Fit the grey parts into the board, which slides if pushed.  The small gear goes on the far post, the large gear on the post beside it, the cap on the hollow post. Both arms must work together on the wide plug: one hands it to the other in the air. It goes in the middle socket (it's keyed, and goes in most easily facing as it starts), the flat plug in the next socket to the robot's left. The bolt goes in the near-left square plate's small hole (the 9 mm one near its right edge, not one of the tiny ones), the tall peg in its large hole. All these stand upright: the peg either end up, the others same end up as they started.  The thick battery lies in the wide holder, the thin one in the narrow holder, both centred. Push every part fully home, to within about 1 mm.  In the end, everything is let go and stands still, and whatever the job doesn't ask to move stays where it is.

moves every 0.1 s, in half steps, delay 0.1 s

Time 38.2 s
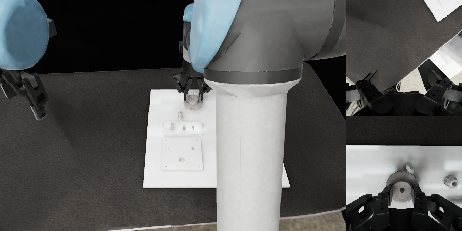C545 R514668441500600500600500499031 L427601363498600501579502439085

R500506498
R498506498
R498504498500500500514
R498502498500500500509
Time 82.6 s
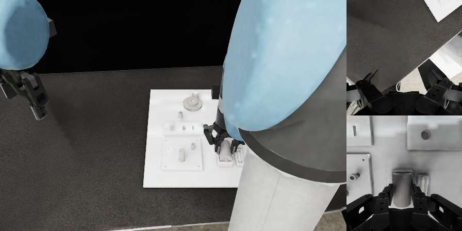C545 R533667388500600500600500498030 L427601363498600501579502439085

R500502500500500500509
R500500498500500500509
hold
R500490500
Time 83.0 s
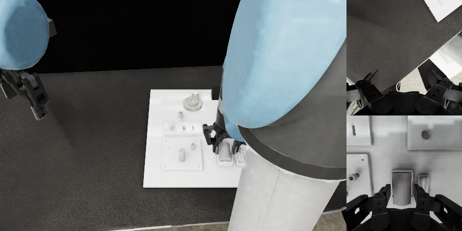C545 R533668388500600500600500498040 L427601363498600501579502439085

R500478500
R500468500
R500466500
R500476500
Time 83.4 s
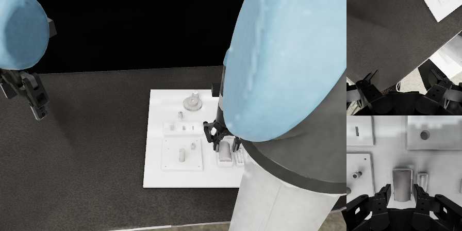C545 R533664388500600500600500498039 L427601363498600501579502439085

R500486500
R500496500
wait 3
R520500503
R570506509
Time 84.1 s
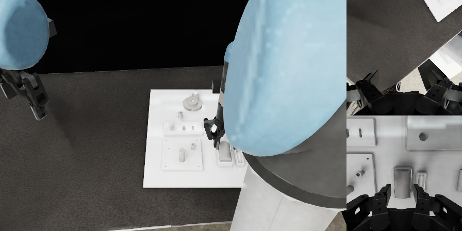C545 R533662388500600500600500498039 L427601363498600501579502439085

R629512512
R664518504
R659520492
R613516486
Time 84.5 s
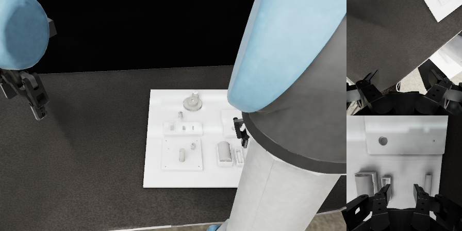C545 R556664389500600501600500498039 L427601363498600501579502439085

R553510490
R510504497
R498504498
R498504498
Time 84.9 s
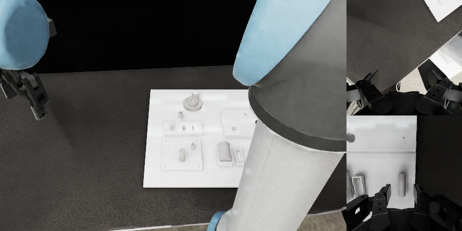C545 R566665388500600501600500498039 L427601363498600501579502439085

R498504498
R498504498
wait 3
R500508500500500500488
R500514500500500500488
R500516500500500500489
R500514500
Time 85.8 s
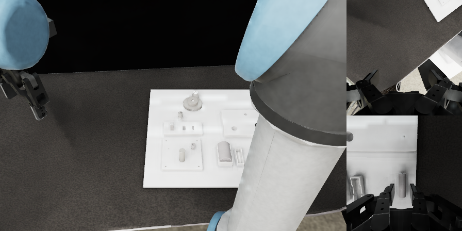C545 R566667388500600500600500498028 L427601363498600501579502439085

R500512500
R500512498
R500510498
R500510498
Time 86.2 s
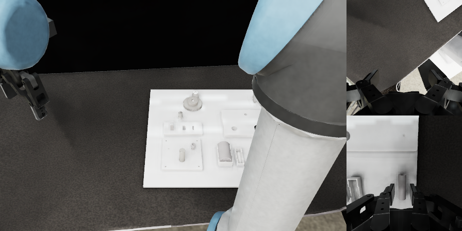C545 R566669388500600500600500498027 L427601363498600501579502439085

R500510500
R500508500
R500506500
R500506500
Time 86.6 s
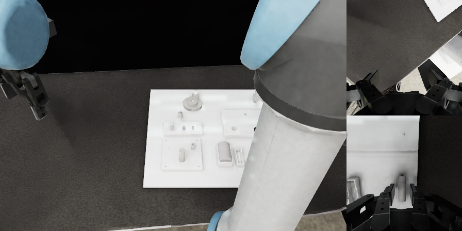C545 R566671388500600500600500498027 L427601363498600501579502439085

R500506500
hold
hold
R500498500
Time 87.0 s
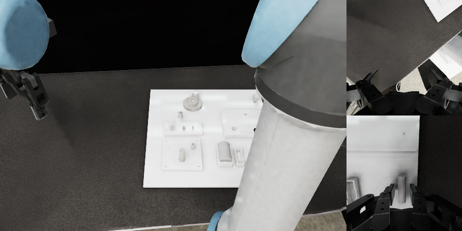C545 R566671388500600500600500498027 L427601363498600501579502439085

hold
R500498500500502500473
R500498500500502500473
R500498500500500500475
R500498500500500500487
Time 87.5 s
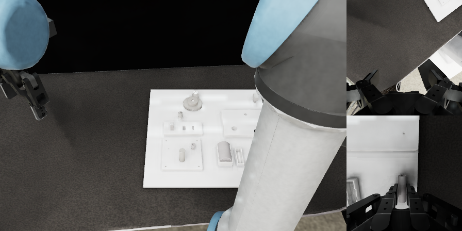C545 R566671388500600500600500498013 L427601363498600501579502439085

R500498502500500500487
R500498502500500500487
hold
hold
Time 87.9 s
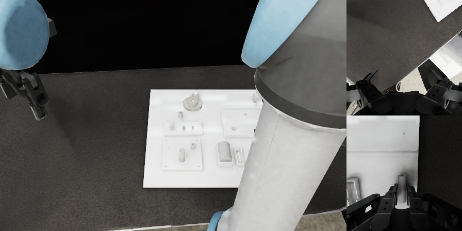C545 R566671388500600500600500498013 L427601363498600501579502439085

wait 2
R500492500
R500482500
R500484500
R500492500
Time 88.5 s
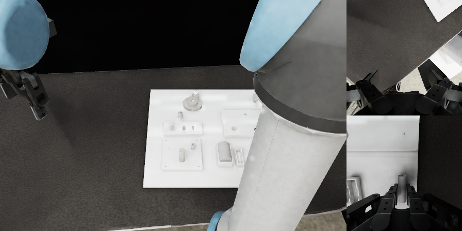C545 R566670388500600500600500498013 L427601363498600501579502439085

R500500500
hold
R472498500
R408490497492500499490
R353482487488500501490
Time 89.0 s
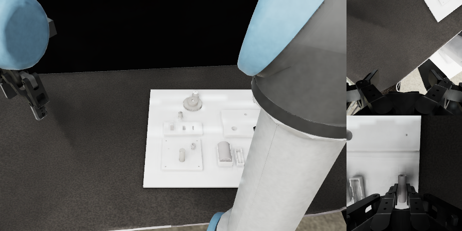C545 R563669388500600500600500498013 L427601363498600501579502439085

R363480482488500499490
R429488487
R482496497
hold
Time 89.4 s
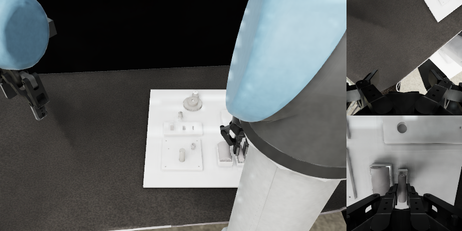C545 R543666385500600494600500498013 L427601363498600501579502439085

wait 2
R502506500
R502510502
R500512500
R500510500
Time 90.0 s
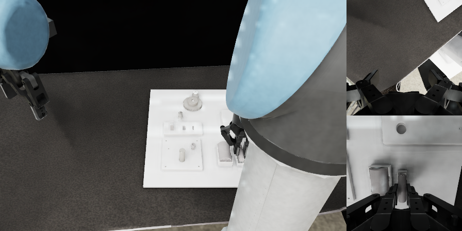C545 R543667386500600494600500498013 L427601363498600501579502439085

R500508500
R500508500
R500506500
R500504502
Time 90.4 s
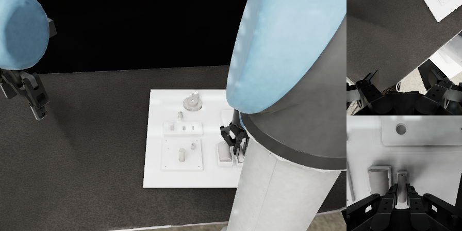C545 R543668386500600494600500498013 L427601363498600501579502439085

R500504502
R500504502
R498506498502500500490
R498506498506500500490
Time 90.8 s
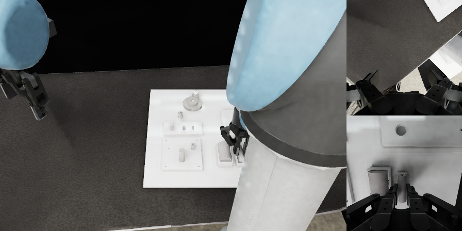C545 R543668387500600494600500498013 L427601363498600501579502439085

R498508498510500501490
R500508496510500501490
R500506496506500500514
R498504496502500500509
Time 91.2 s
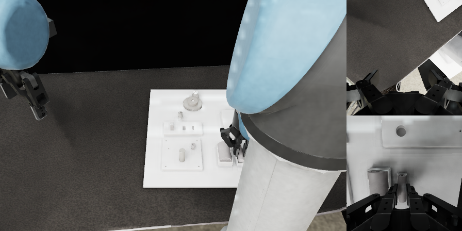C545 R543669387500600500600500498013 L427601363498600501579502439085

R498502496498500500509
hold
R500490498
R500480500
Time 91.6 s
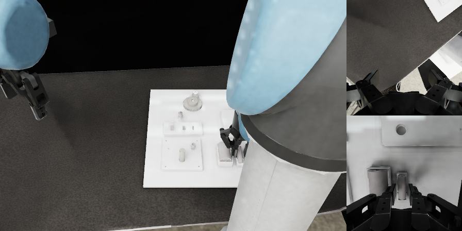C545 R543669386500600500600500498022 L427601363498600501579502439085

R500470500500500500511
R500468500502500500511
R500466502502500500509
R500476502
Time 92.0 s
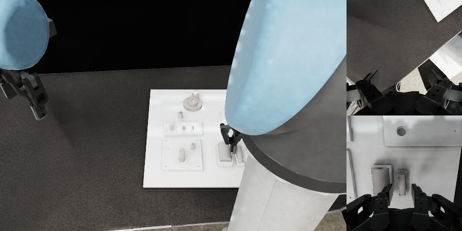C545 R543664386500600500600500498033 L427601363498600501579502439085

R500488504
R500496502
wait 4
R500500504504500500500
R501504512514500499500
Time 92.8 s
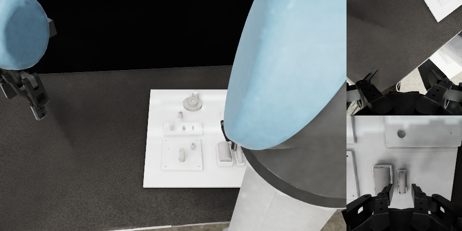C545 R543662386500600501600500498033 L427601363498600501579502439085

R500508520524500500500
R500508524530500500500
R498504520530500500500
R499502512522500500500
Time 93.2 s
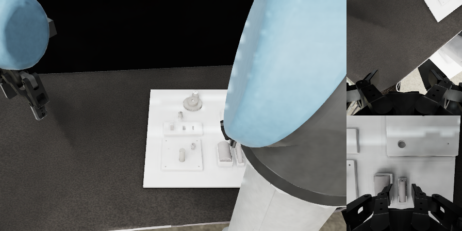C545 R543663390500599516600500498033 L427601363498600501579502439085

R500502502510500499500
hold
R500502498
hold
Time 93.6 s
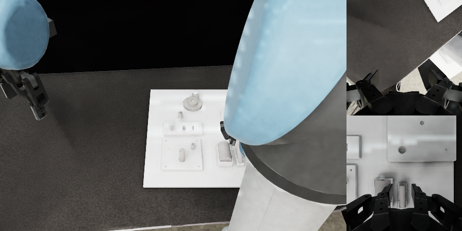C545 R543662391501597523600500498033 L427601363498600501579502439085

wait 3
R500508498500500500490
R500512498500500500490
R500516498500500500492
R500514500
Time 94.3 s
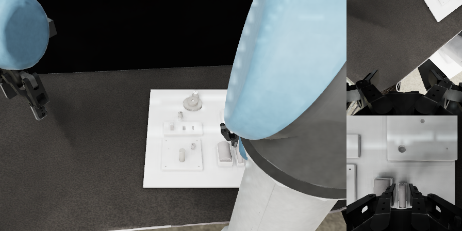C545 R543664391501597523600500498023 L427601363498600501579502439085

R500512500
R500510500
R500510500
R500510500
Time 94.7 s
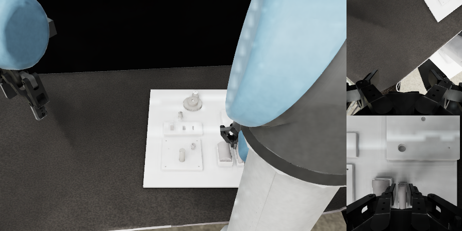C545 R543665391501597523600500498023 L427601363498600501579502439085

R500510500
R500508500
R500508500
R500506500
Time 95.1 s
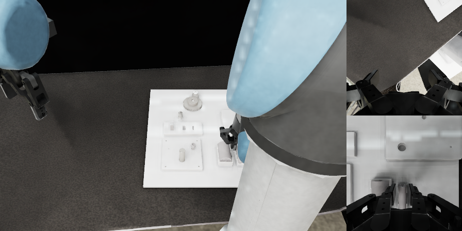C545 R543667391501597523600500498023 L427601363498600501579502439085

R500506498
R500506498
R500506500
R500506500
